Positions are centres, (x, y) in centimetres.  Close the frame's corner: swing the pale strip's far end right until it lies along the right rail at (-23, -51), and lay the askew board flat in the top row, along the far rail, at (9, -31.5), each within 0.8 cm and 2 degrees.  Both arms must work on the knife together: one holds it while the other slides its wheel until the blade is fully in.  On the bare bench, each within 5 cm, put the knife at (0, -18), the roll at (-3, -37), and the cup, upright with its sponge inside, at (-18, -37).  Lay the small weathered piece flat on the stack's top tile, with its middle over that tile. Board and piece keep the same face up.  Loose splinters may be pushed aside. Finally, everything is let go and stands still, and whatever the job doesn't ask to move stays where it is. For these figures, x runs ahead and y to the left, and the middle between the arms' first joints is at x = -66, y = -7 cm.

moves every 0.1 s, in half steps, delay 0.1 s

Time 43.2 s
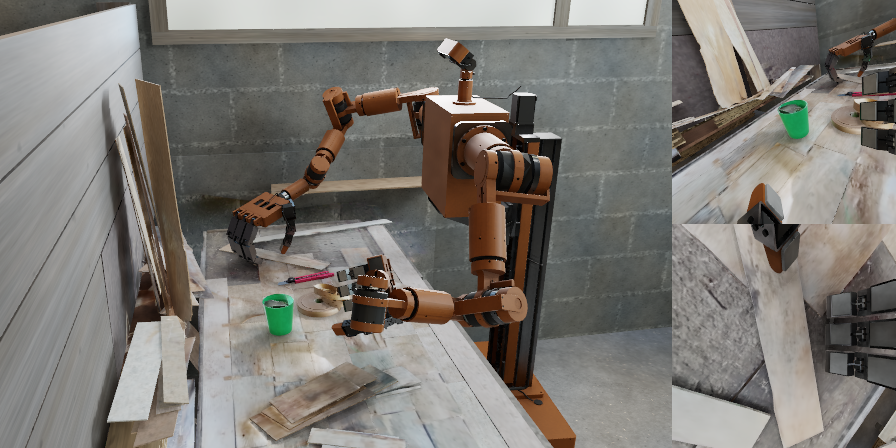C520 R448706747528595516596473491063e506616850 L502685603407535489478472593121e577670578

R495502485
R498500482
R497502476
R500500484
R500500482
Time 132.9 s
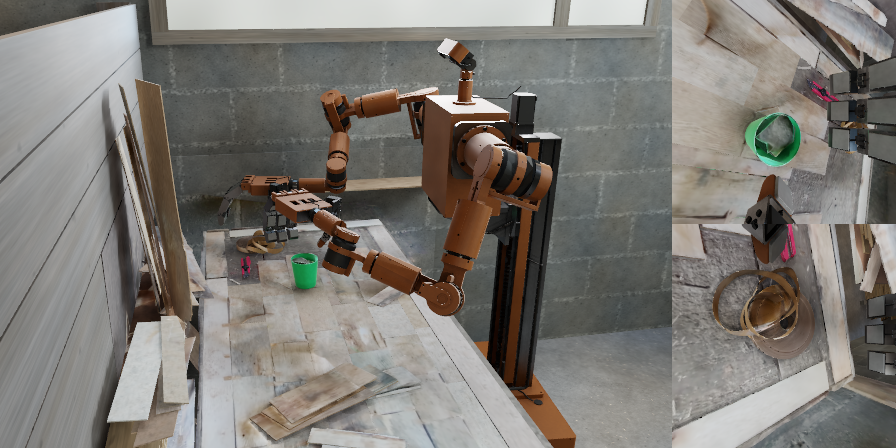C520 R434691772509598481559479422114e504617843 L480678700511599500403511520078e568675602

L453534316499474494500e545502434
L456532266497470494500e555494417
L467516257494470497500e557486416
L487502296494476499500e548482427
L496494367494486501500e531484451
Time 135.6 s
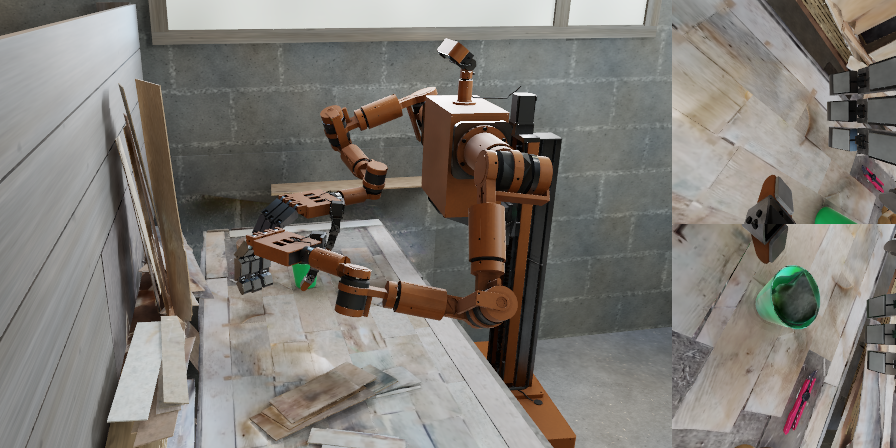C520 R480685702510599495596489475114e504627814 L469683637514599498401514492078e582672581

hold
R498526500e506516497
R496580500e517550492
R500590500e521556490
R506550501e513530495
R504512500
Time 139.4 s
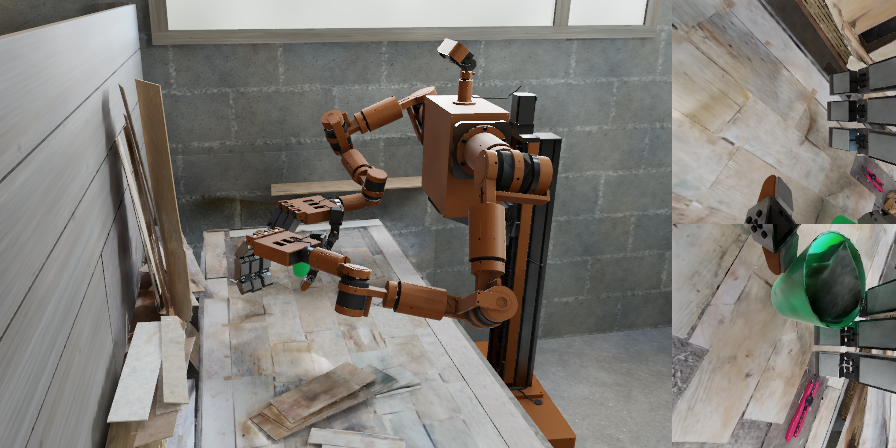C520 R479690701509599494596490476049e505629813 L469683637514599498401514492078e582672581

hold
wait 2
R501500506500502498500e498496500
R506502521499508492500e494482499
R512504541495514485500e490468499
R511506564496520483500e486454501
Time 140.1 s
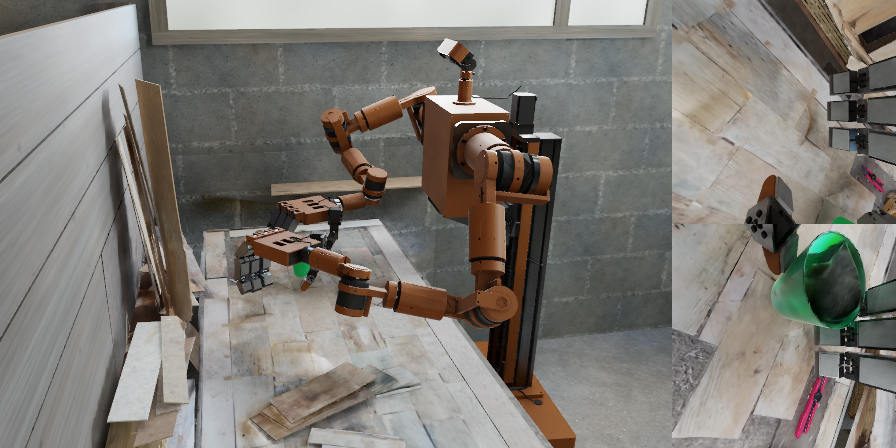C520 R479691705513599494595486471049e504627813 L469683637514599498401514492078e582672581

R507508587498526484500e486442501
R500508611500532484500e486436503
R495502628503534488500e488432503
R487492641505536494500e490430503
R483486639508534501500e494436501
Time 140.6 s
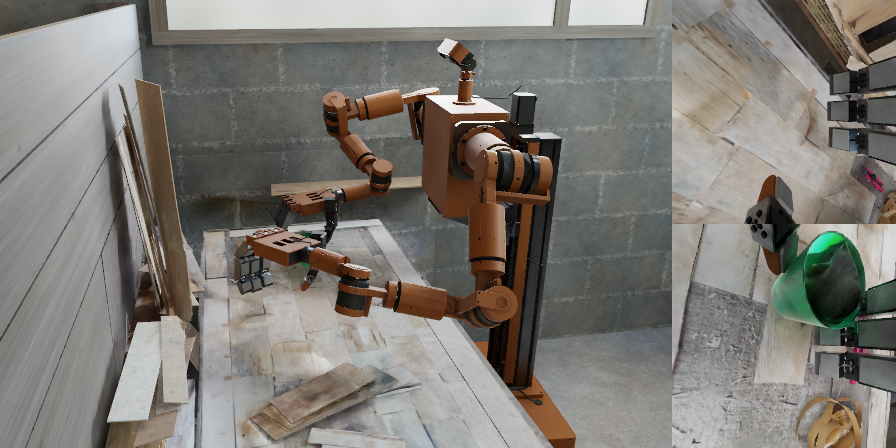C520 R480693732524596487581473448049e501612814 L469683637514599498401514492078e582672581

R480478629510530505500e496444500
R483478601508524505500e498458502
R489482563504514504500e500474502
R496492524e500490500
hold
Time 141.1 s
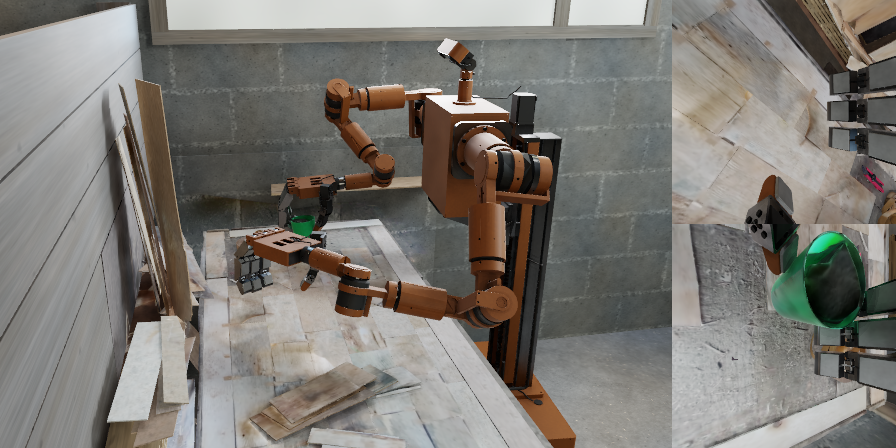C520 R477688758518598487568478430049e500601814 L469683637514599498401514492078e582672581

hold
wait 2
R495514532502508502500e500508496
R479536600507522511500e499526488
R469538644512530521500e500536482
R475520620510522521500e502532484
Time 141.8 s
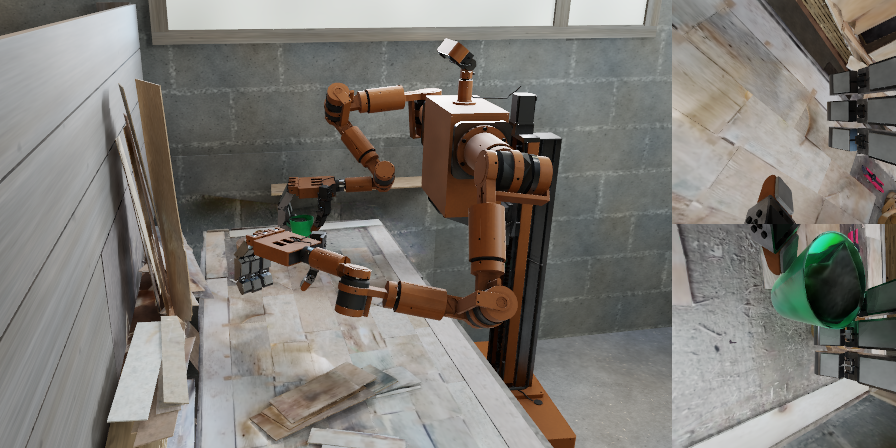C520 R474692771511599488562483423049e500603812 L469683637514599498401514492078e582672581

R490504553505508509500e501512494
R499500508
hold
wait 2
R500510500
R500520500
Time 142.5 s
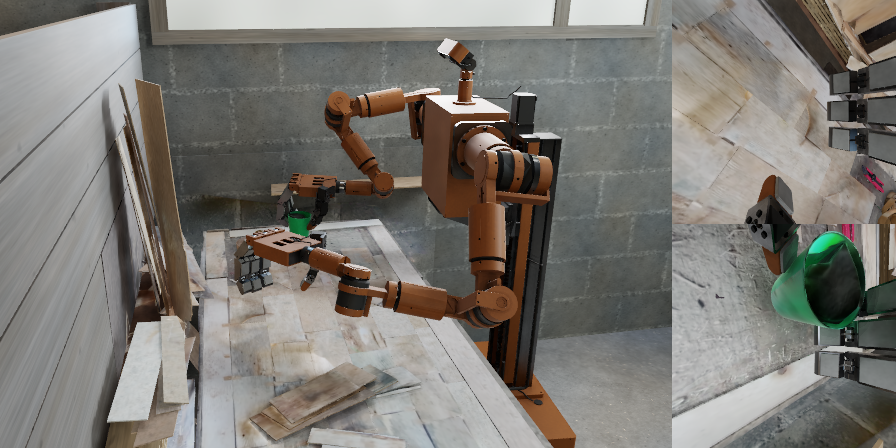C520 R472694783504599491557490419049e500607811 L469683637514599498401514492078e582672581

R502524498
R500524500
R500512500500500500523
R502500500500500500523e499510514
R500496498500500500526e498506516
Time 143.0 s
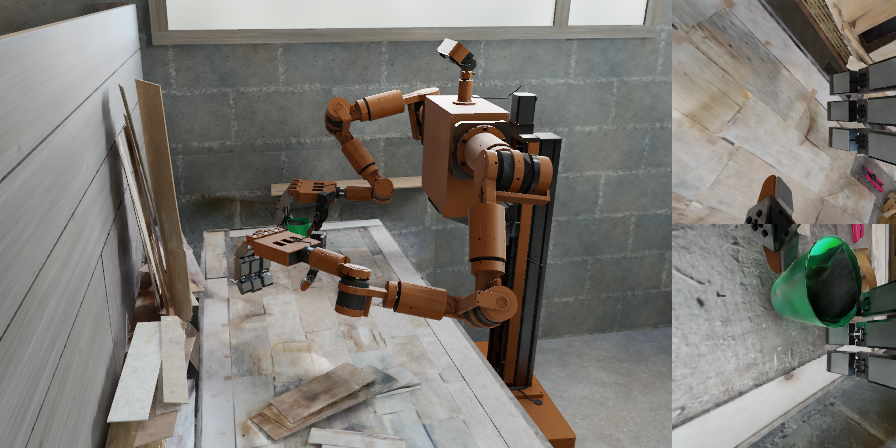C520 R472699782504599490558490419069e500611811 L469683637514599498401514492078e582672581

R500498500500500500519
R500498500500500500506
hold
R500468500
R500436500
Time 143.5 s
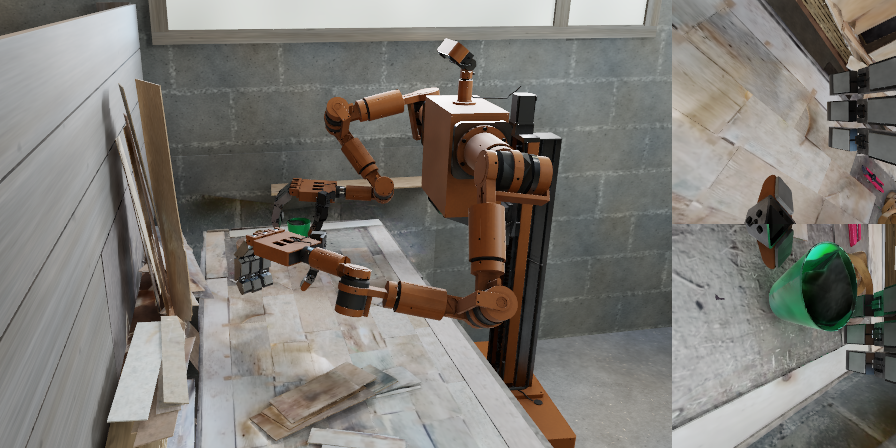C520 R472697782504599490558490419092e500610812 L469683637514599498401514492078e582672581

R498428502500500500491
R498430502500500500491
R500442500500500500482
R498450500500502502480
R500472502
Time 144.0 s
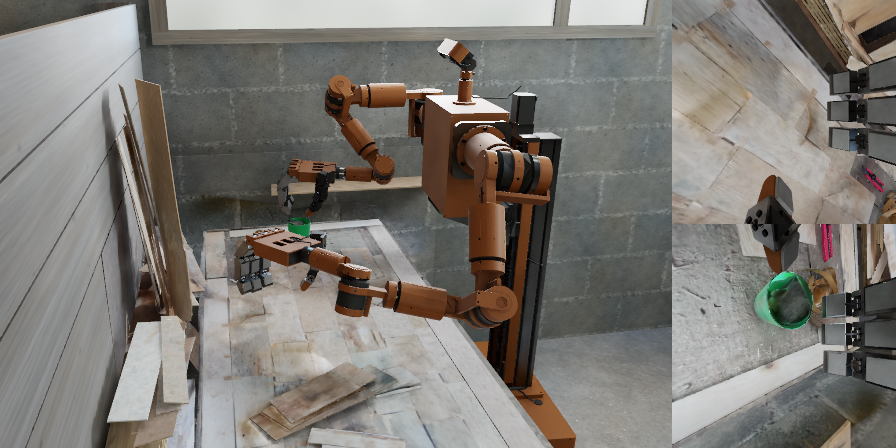C520 R472680781504599490558490419062e500596815 L469683637514599498401514492078e582672581

R500492500
hold
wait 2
R505506486500496496500e500500502
R520518446499486488500e500506504
R539528396496474479500e499518506
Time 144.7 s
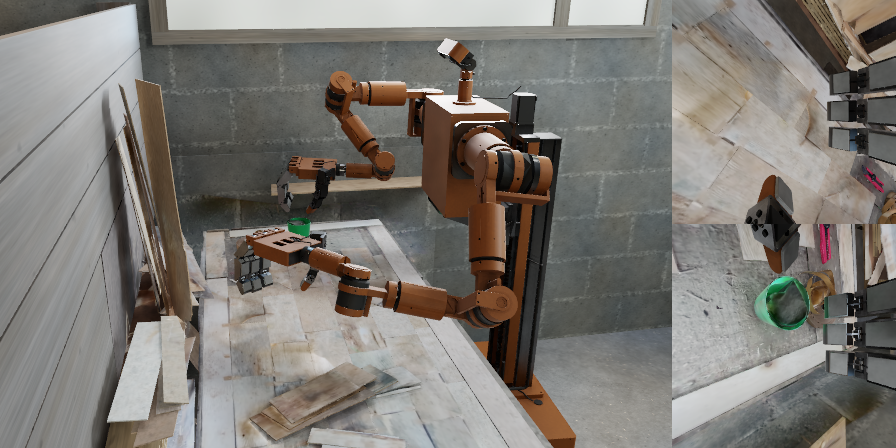C520 R473679779506599491559489420064e500594815 L469683637514599498401514492078e582672581

R552522353494462479500e497526506
R558502335496456483500e500530504
R556478335495454491500e500530504
R546458350492458499500e500528504
R534454385494466503500e500520504
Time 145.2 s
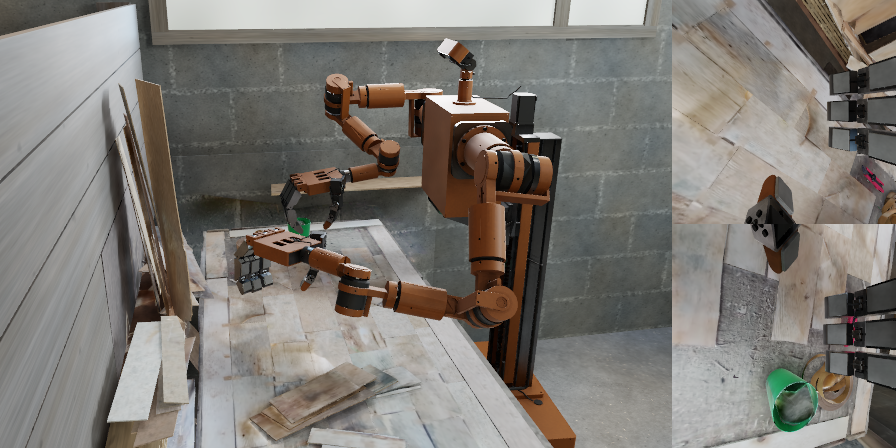C520 R486680741522597494582478446064e500600816 L469683637514599498401514492078e582672581

R519468434496480504500e500512504
R506488477498492502500e500504502
hold
hold
hold
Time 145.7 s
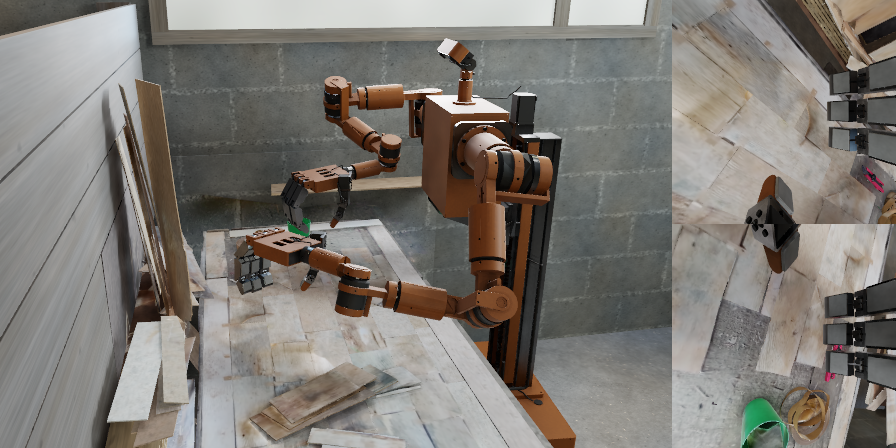C520 R490674728521598494588478458064e500603817 L469683637514599498401514492078e582672581

hold
R504504498502500498500e500504500
R517520492505496494500e500516498
R538540484509488489500e500534500
R557556478516482486500e502552500
R575568472518478484500e506568497
R590574467518474482500e511578495
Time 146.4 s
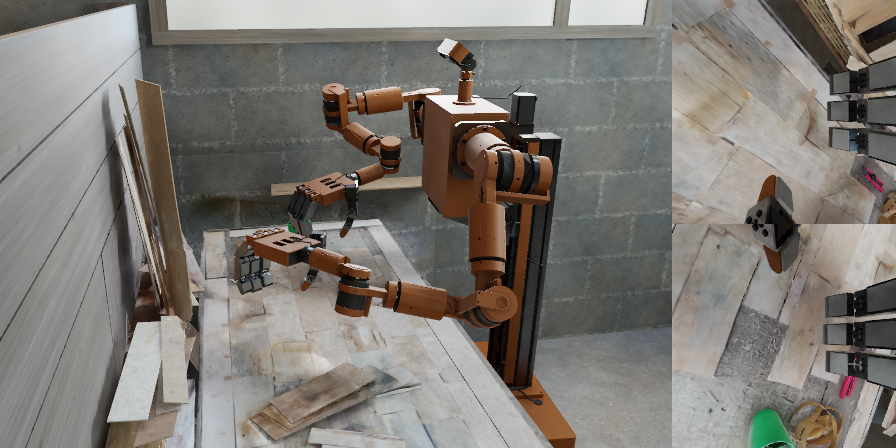C520 R499683725528596506590475465064e501611817 L469683637514599498401514492078e582672581

R604574463518468480500e518590498
R613568458514464479500e524596501
R620560452510460481500e534602502
R624550451508458483500e542604500
R618536450501458486500e550602501
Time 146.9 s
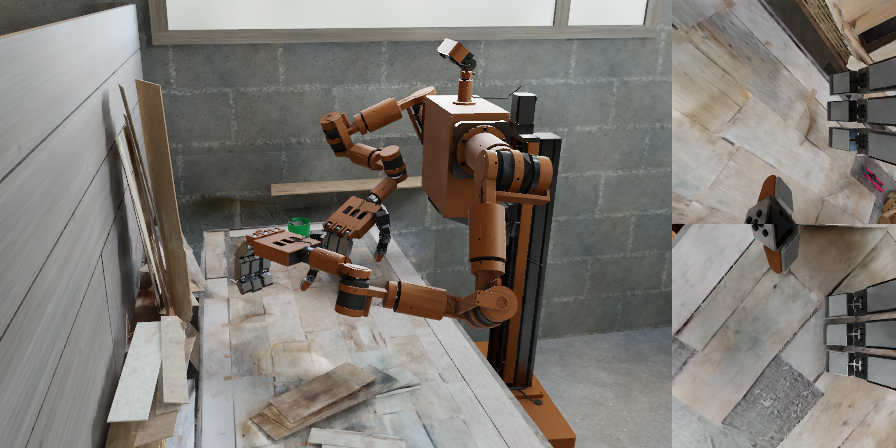C520 R527701714536588531593465491064e506633817 L469683637514599498401514492078e582672581

R500500500500500500500
R500500500500500500500
R505506494504488504500
R504500496
hold
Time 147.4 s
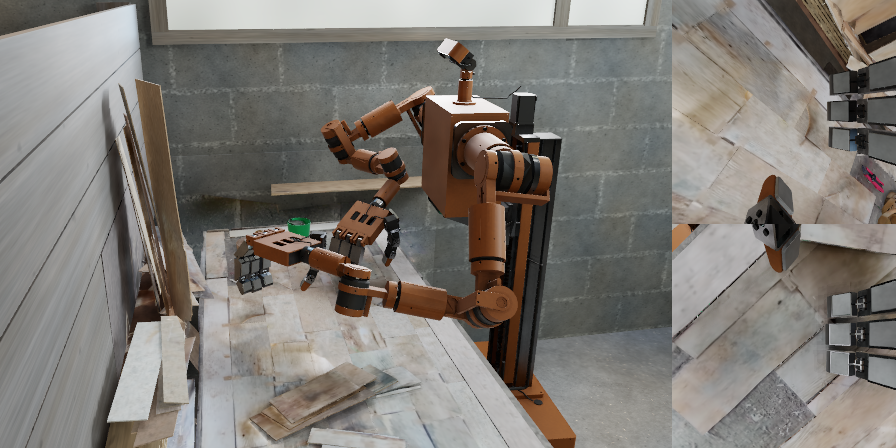C520 R530702712532587537594466498064e508639817 L469683637514599498401514492078e582672581

hold
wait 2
R524478484496492500500
R548456467494486497500
R541472470494486497500
R530492479494488499500
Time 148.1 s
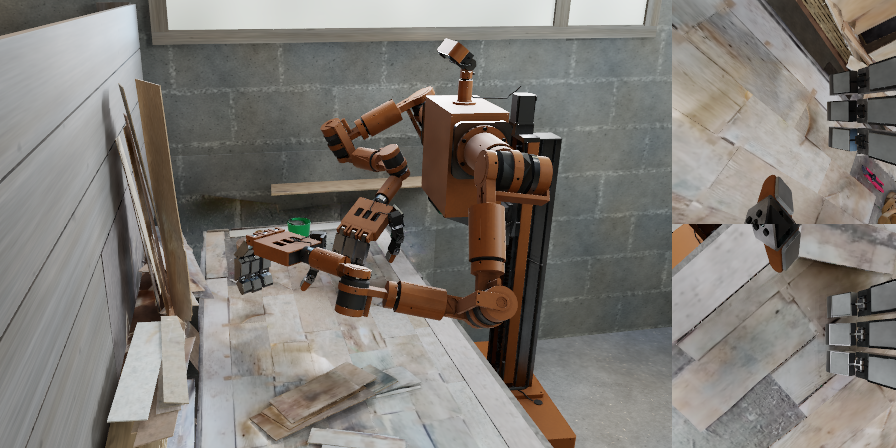C520 R534697709530588536594466505064e508637815 L469683637514599498401514492078e582672581

R526502485494488499500e497492494
R524504484494490499500e495488493
R524504486494490499500
R522502484496488500500
R522502484496488500500
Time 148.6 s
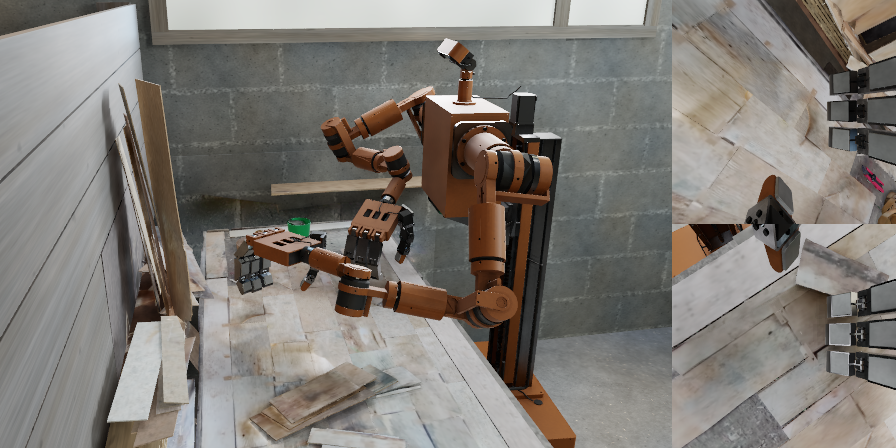C520 R540698705527590535593466516064e507636813 L469683637514599498401514492078e582672581

R524504486494490497500
R524504484494490499500
R524504484494488499500
R524504484494488499500
R524502486496490500500e501498492
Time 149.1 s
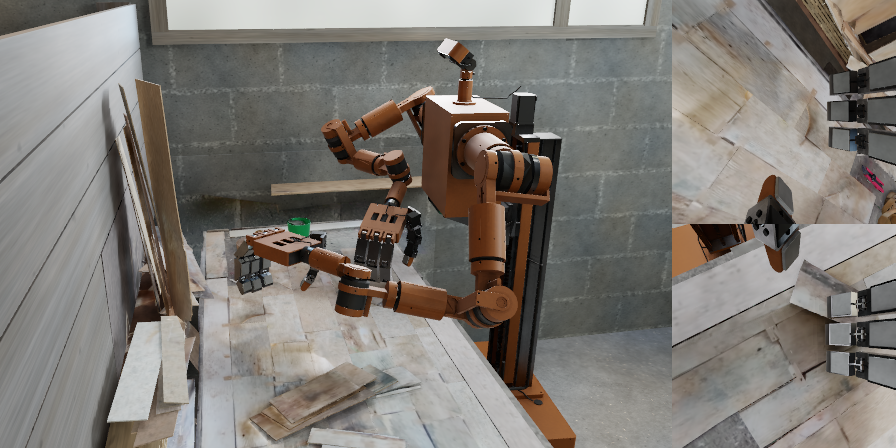C520 R547698701524591533590466527064e508638813 L469683637514599498401514492078e582672581

R522504486496490500500e501498492
R524504486494490497500
R524502484494490497500
R524504484496490500500
R522502486496490500500
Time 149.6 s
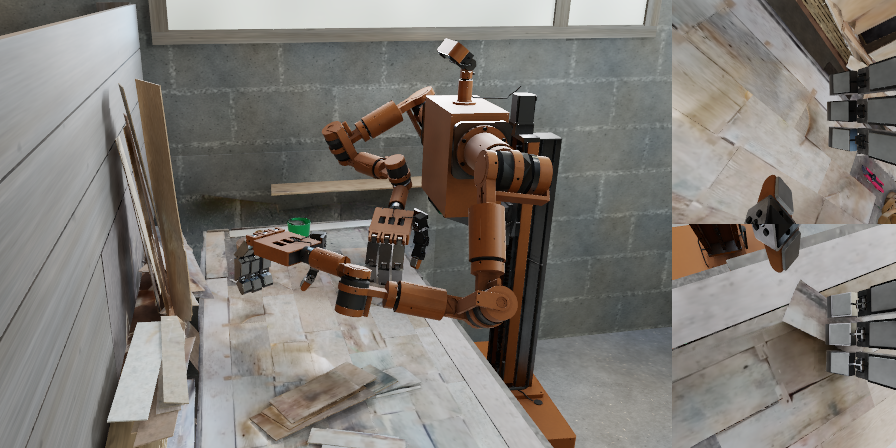C520 R552699697523592531587466537064e509639812 L469683637514599498401514492078e582672581

R519502490496490500500
R515502492496492500500
R515502492496494500500
R513502491498494500500
R513502491498494500500
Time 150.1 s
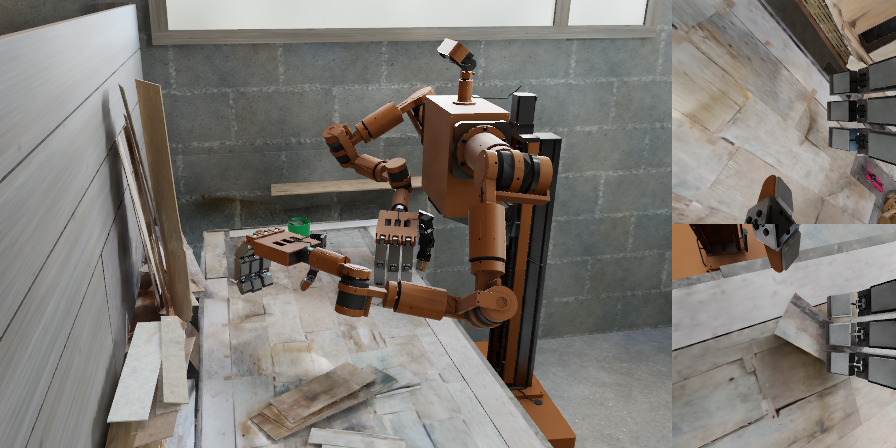C520 R557700694521593529584468544064e510641811 L469683637514599498401514492078e582672581

R513502491496494500500
R511502493
R509500495498496498500
R509500495
R509502495498496500500
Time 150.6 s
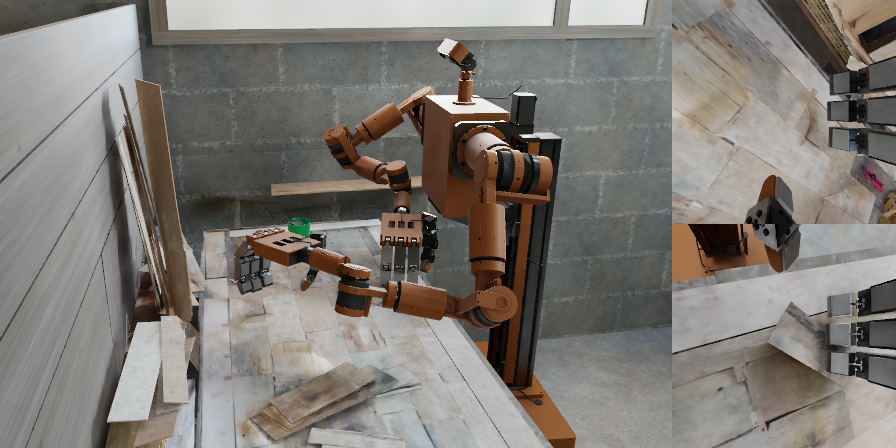C520 R560700692520594528581468548064e510642811 L469683637514599498401514492078e582672581

R507502495
R504500496
R506500497500498500500
R506500497498496500500
R504502498e505512507
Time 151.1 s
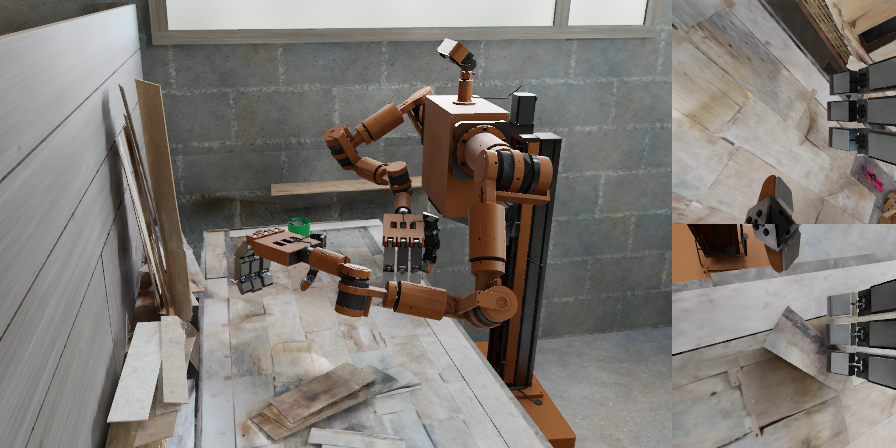C520 R561700691519594528580469551064e511642810 L469683637514599498401514492078e582672581

R504502498
R504502498
R504500496500498500500
R504500496
R504500498498498500500
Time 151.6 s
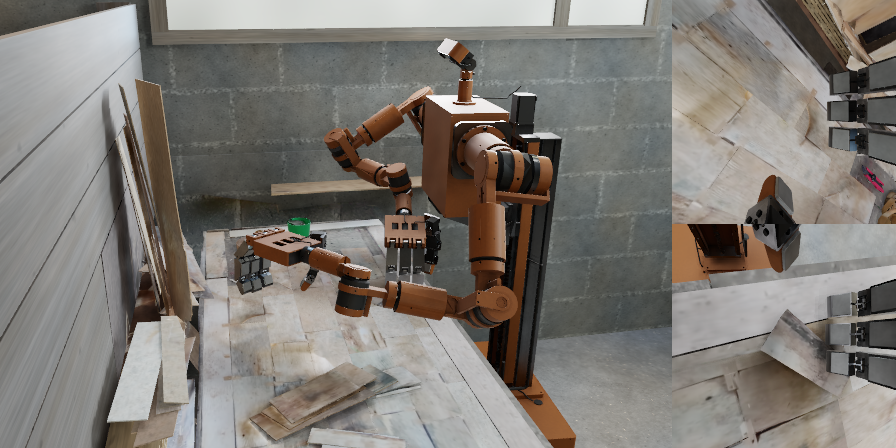C520 R562701690519594527579469552064e512644810 L469683637514599498401514492078e582672581

R504500498e505510507
R504500496498498500500
R504500496
R504502498500498498500
hold
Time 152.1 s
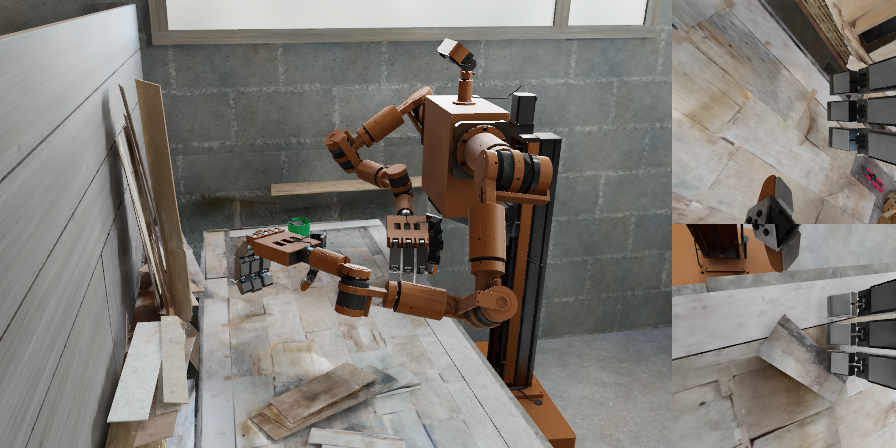C520 R564701690519595527578469554064e512645810 L469683637514599498401514492078e582672581

hold
hold
hold
R500504498
R500508498
R500510498
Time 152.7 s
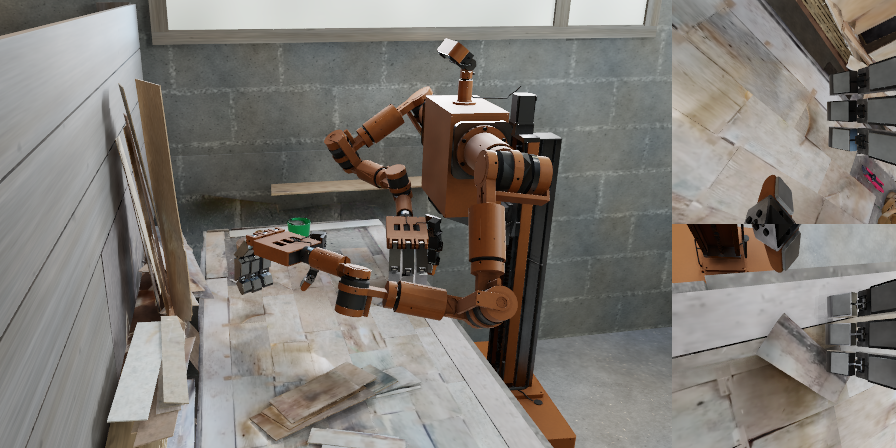C520 R564702689519594527578469554064e513645810 L469683637514599498401514492078e582672581

R502508498
R502506498
R500506498
R500506498
R500506500
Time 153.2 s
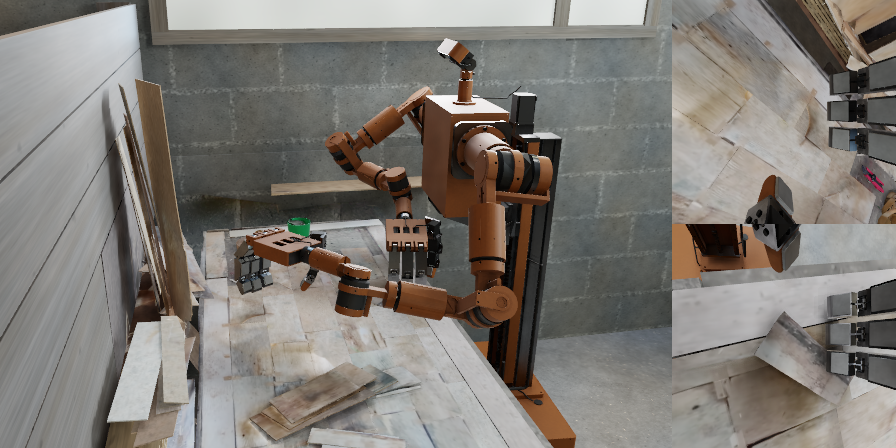C520 R563703689519594527578469554064e513647810 L469683637514599498401514492078e582672581

R500506500
R500504500
R500504500
R500506498e508512505
R502506498e510514505
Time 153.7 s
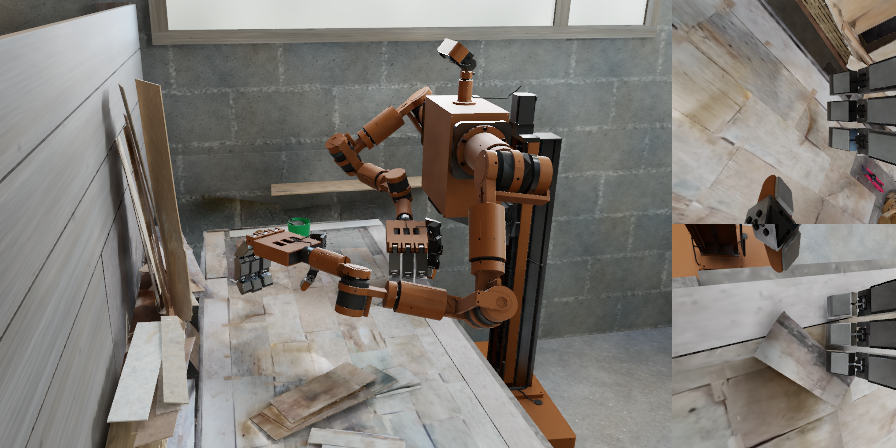C520 R564704688519595526578469554063e514648810 L469683637514599498401514492078e582672581

R504504500
R502504500
R500506498
R500506498
R502506500
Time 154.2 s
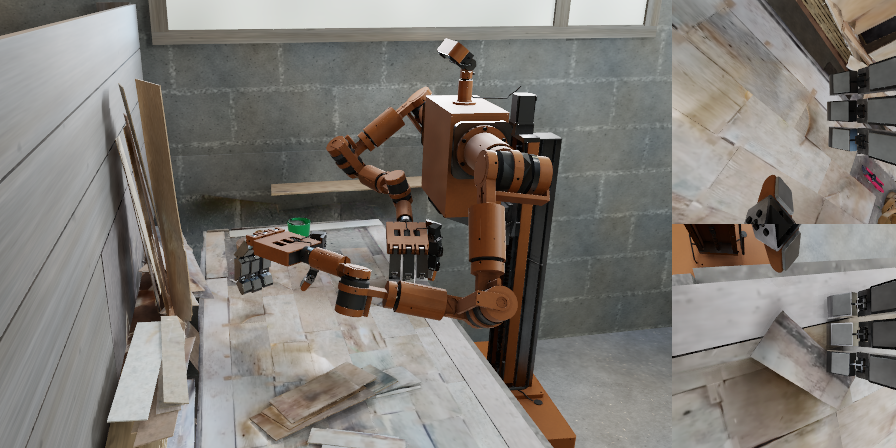C520 R564705688518595526578470555063e515650811 L469683637514599498401514492078e582672581

hold
hold
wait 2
R491500507
R485500512
R482502516
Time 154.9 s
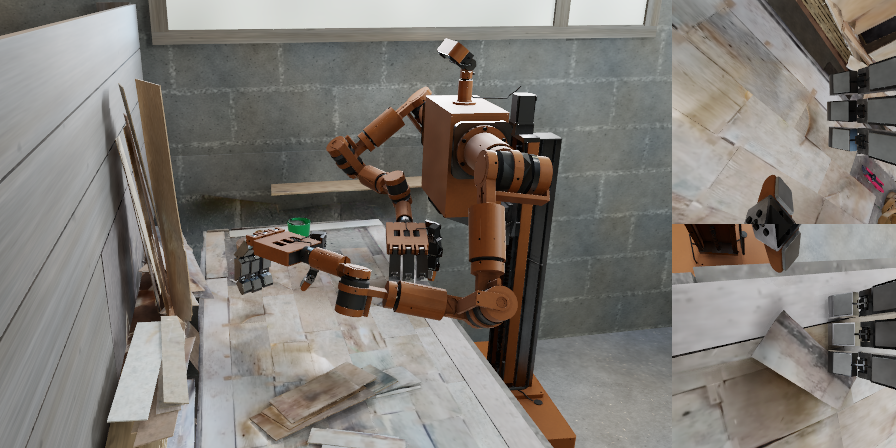C520 R563705688519595526578469555064e515650812 L469683637514599498401514492078e582672581

R478502516
R478502516
R478502516
R478502516
R478502516500502502500
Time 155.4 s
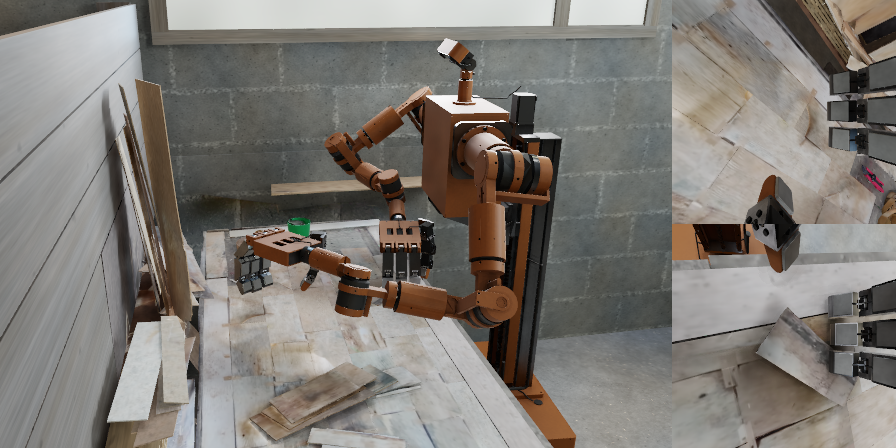C520 R559705692520595526577469555064e514648817 L469683637514599498401514492078e582672581

R478502514
R480502514
R480502516
R478500516
R478500516
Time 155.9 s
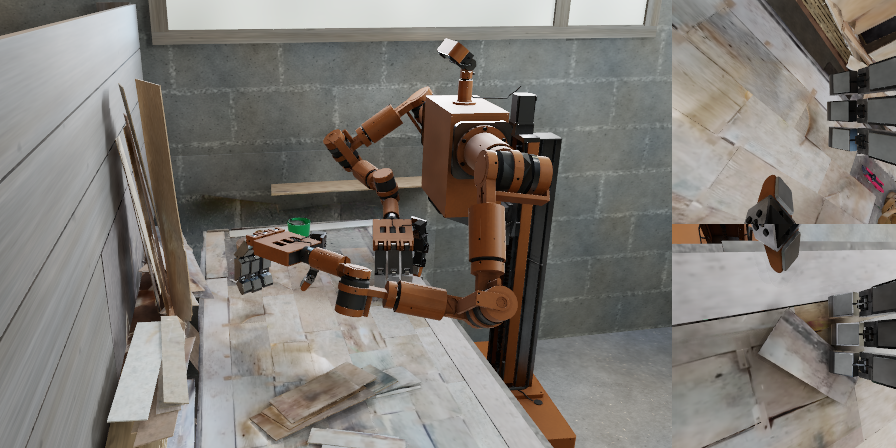C520 R554706696520595526578469555064e512647822 L469683637514599498401514492078e582672581

R478502516500502500500
R478502516
R480502514
R489502509
R489502509
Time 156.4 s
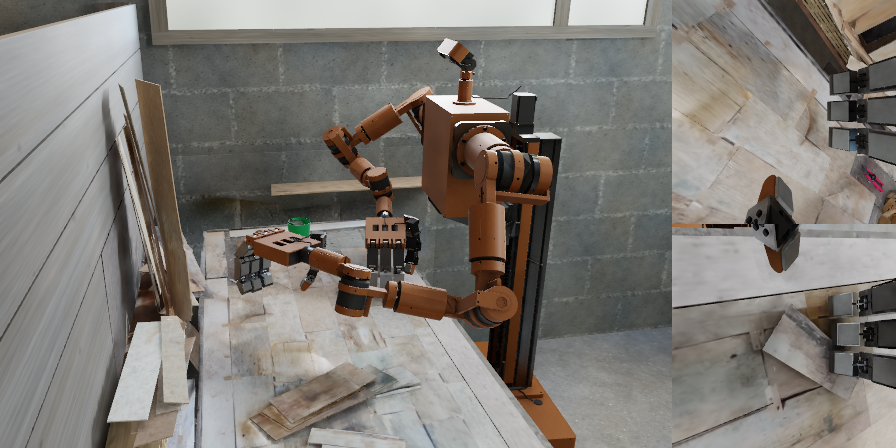C520 R549706700520595525578469554064e512645827 L469683637514599498401514492078e582672581

R485502510
R487500509
R487500509502502502500
R487502509
R489502509
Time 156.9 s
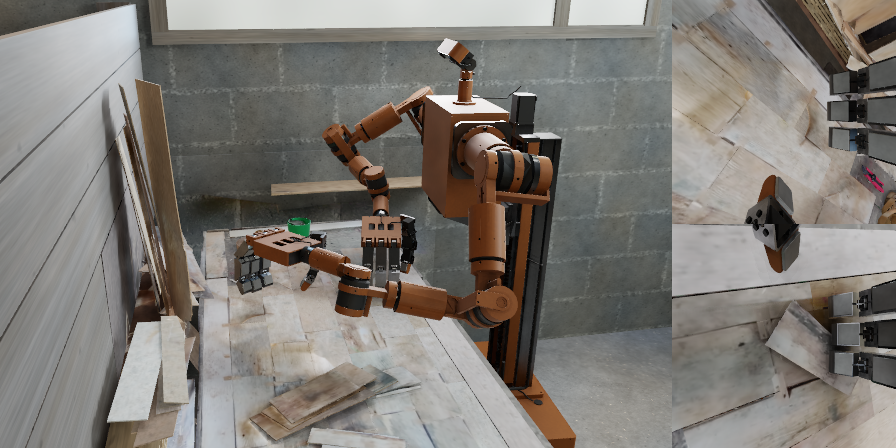C520 R546706702520595526579469553064e511644830 L469683637514599498401514492078e582672581

R491500507
R489500507
R489502507
R491502505
R493500505
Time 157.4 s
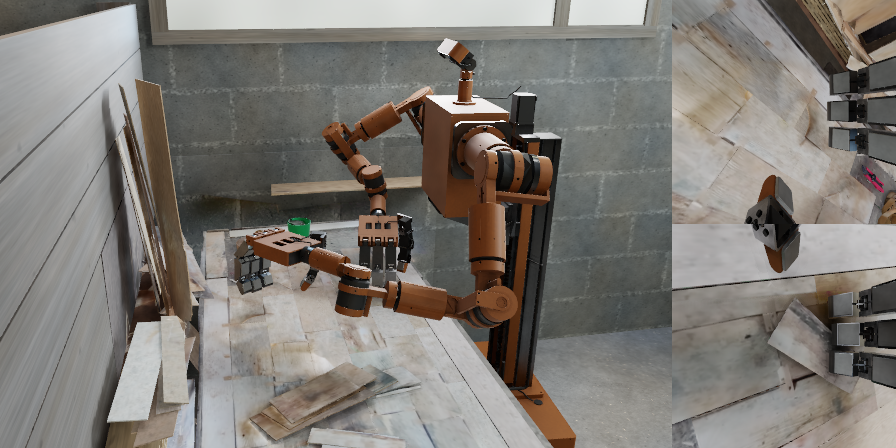C520 R544706704520595526579469553064e511643832 L469683637514599498401514492078e582672581

R493500505
R494502503
R496502504500502500500
R496500504
R494500503
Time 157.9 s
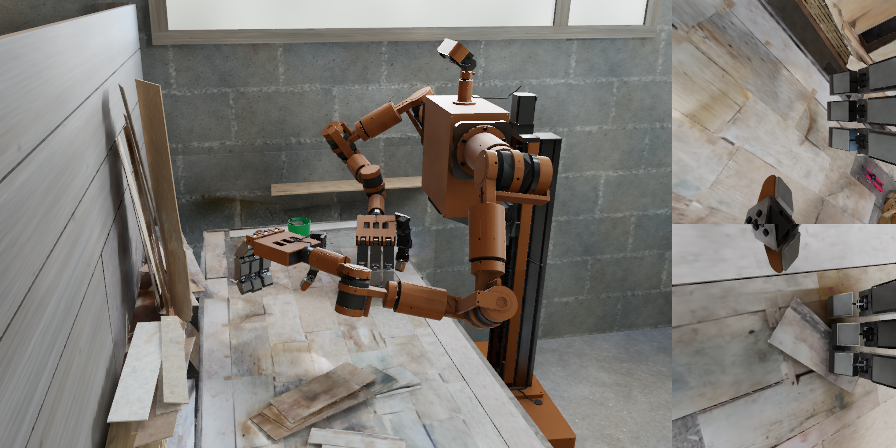C520 R542706705520595526579469553064e511642833 L469683637514599498401514492078e582672581

R496500504
R496500504
R496502504
R496502504
R496500504
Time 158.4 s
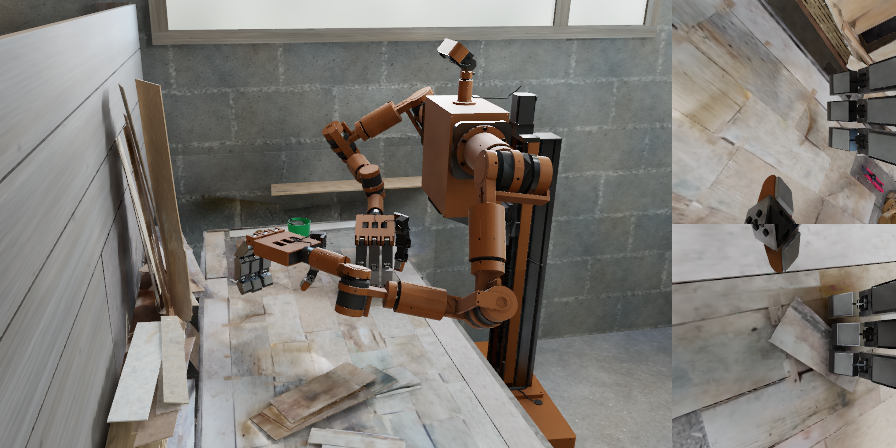C520 R542706706520595526579469552064e511642834 L469683637514599498401514492078e582672581

R496500502
R494502503
R496502504
hold
hold
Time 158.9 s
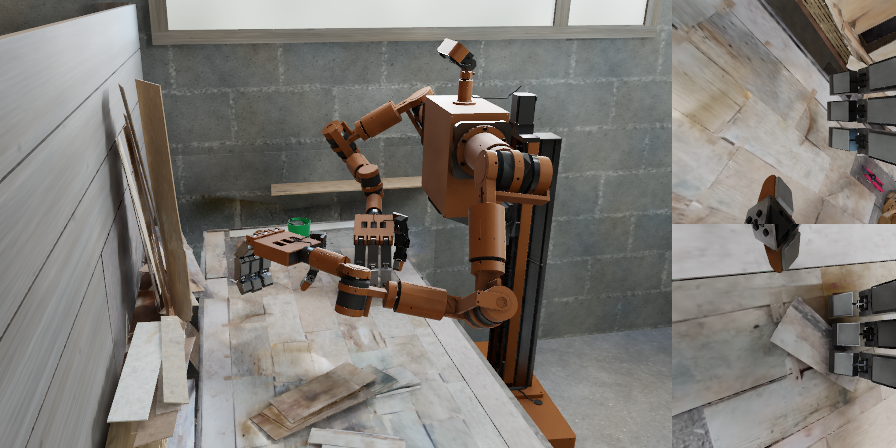C520 R541706706520595526579469553064e511642835 L469683637514599498401514492078e582672581

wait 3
R487500509
R478500516
R482502514
R482502514500498500500
R478502518
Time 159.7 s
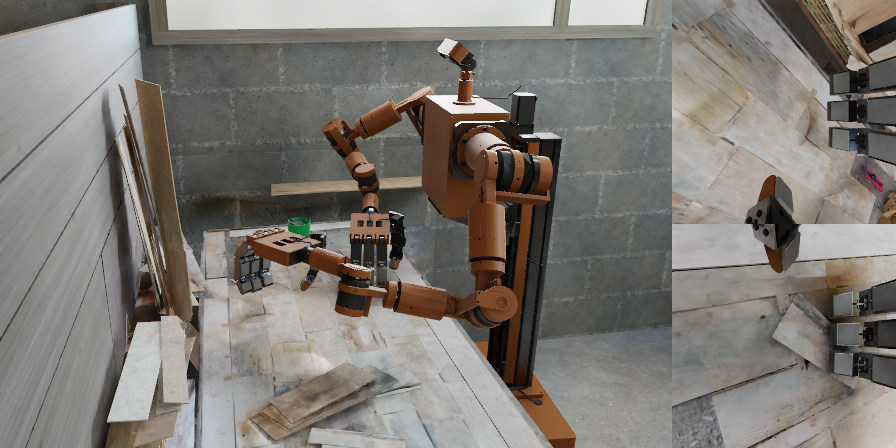C520 R538705709521595525579469553064e511641838 L469683637514599498401514492078e582672581

R480502514
R480502514
R478502518
R480502514500498502500
R480500514
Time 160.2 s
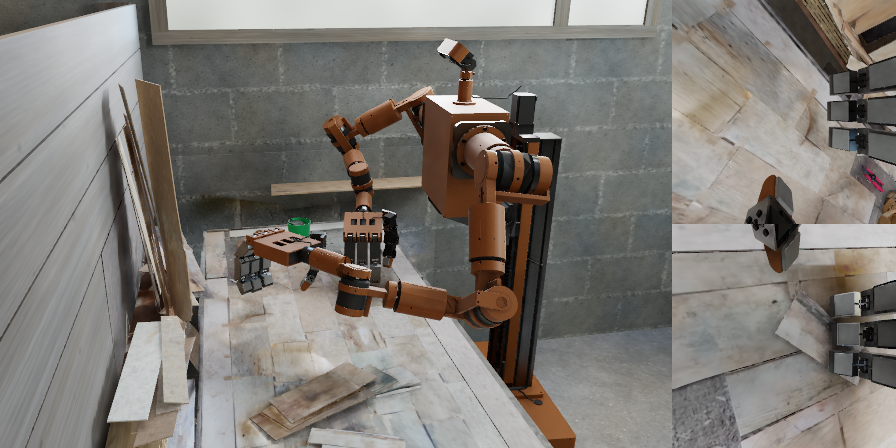C520 R533706713520595525578469554064e511639843 L469683637514599498401514492078e582672581

R478500518
R480502514
R482502514
R478502518500498500500
R480502514
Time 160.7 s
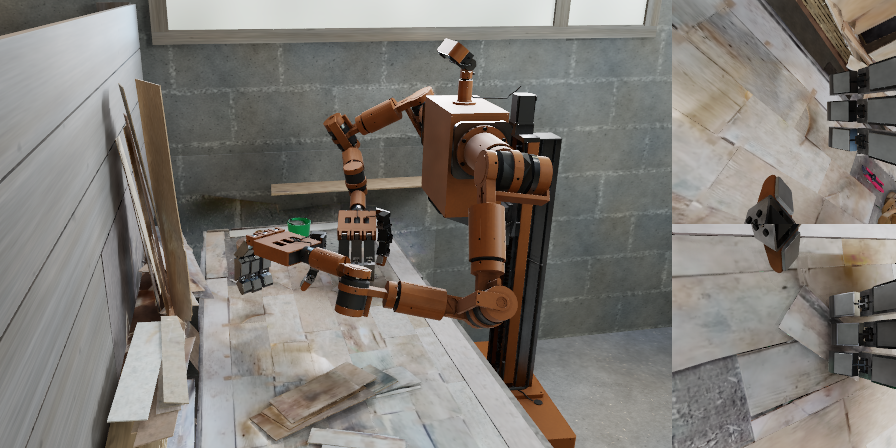C520 R528706716520595525578469555064e512638847 L469683637514599498401514492078e582672581

R482500514
R478502518
R480502514
R482500514500498500500
R478500518
